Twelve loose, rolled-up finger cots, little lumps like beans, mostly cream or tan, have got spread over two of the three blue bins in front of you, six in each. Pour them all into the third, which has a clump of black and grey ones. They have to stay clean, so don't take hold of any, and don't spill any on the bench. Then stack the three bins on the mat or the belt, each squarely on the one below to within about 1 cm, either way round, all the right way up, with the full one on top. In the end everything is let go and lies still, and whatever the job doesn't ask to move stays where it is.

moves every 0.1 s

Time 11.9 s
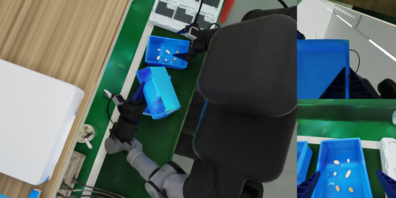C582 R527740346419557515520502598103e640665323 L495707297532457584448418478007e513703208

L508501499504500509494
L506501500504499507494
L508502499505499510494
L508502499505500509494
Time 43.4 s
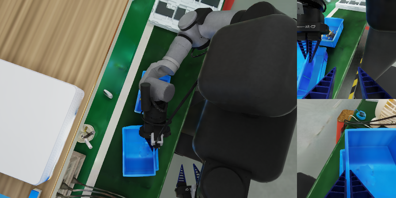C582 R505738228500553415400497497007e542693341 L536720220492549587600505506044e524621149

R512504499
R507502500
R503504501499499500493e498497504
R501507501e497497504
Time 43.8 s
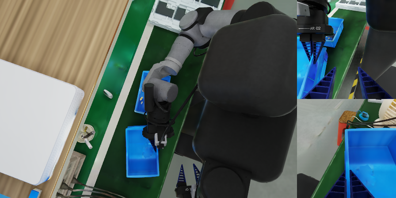C582 R507739227501552415400497497007e543694341 L536720220492549587600505506044e524621149

R500509502
R501507501
R501507501
R502507500
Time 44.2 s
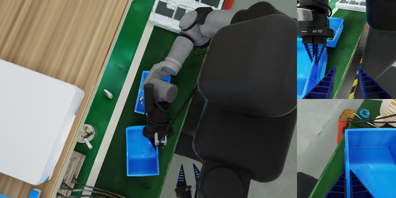C582 R508742228501553415400496497007e543694342 L536720220492549587600505506044e524621149

R502505500
R501502500
Re496497502
Re496497502
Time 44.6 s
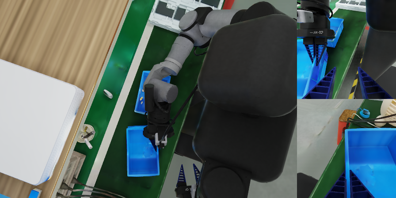C582 R508742227501552415400497497007e543694342 L536720220492549587600505506044e524621149

hold
hold
hold
R500499502
R500498503
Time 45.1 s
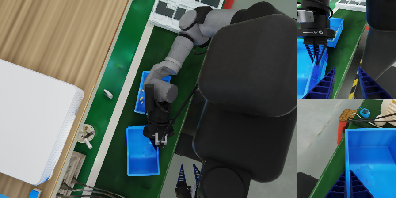C582 R508743228501553415400497497007e542693342 L536720220492549587600505506044e524621149

R500499503
R499500503
R499500502
hold
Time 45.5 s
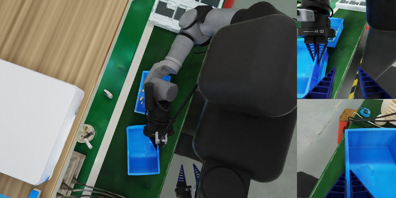C582 R508743229501553415400497496007e543693343 L536720220492549587600505506044e524621149

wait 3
R499500501500500500537
R499500500500500500537
R499499500500500500527
R500498500500500501508
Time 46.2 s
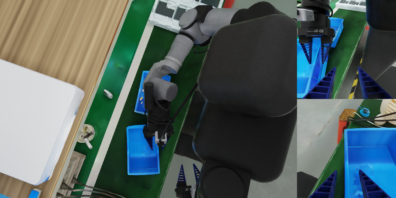C582 R508742229501553415400497497042e542692344 L536720220492549587600505506044e524621149

R501479506
R502461513e493485520
R503469522502502501500
R507487530503503501500
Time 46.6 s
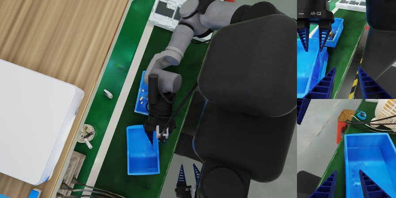C582 R509732237499555416400496499042e542688351 L536720220492549587600505506044e524621149

R510495534503503500500
R507497522502502500500
R506500521502502500500
R508503529503504500500
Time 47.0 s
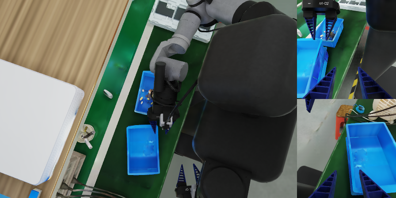C582 R511732248495558419400496504042e548685360 L536720220492549587600505506044e524621149

R508505535504505500500
R507502522502502500500
R506505522503502499500
R507507528503504499500e523494514
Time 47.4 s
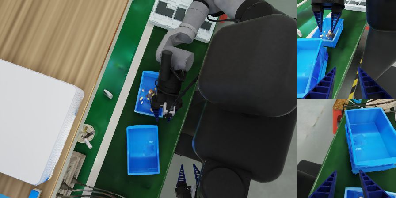C582 R513734260491562422400496509042e556681368 L536720220492549587600505506044e524621149

R508510533504504499500e527492516
R507507522502502499500
R506508522502502499500
R507513528503504498500
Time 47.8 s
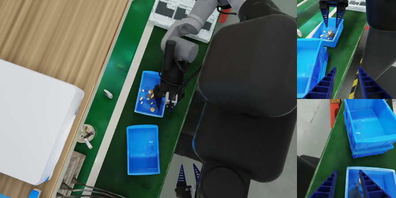C582 R515738272488565425401497513042e564677373 L536720220492549587600505506044e524621149

R507515530503504498500
R506510520502502498500
R504510518502502498500
R503509517502502499500
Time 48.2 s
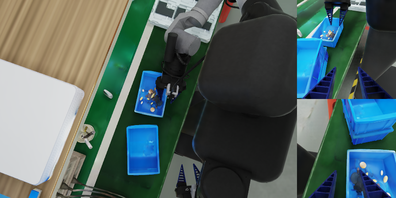C582 R517742281487568428401498516042e569673377 L536720220492549587600505506044e524621149

R503509517502502498500
R503507512
R502506511501502499500
R502505509
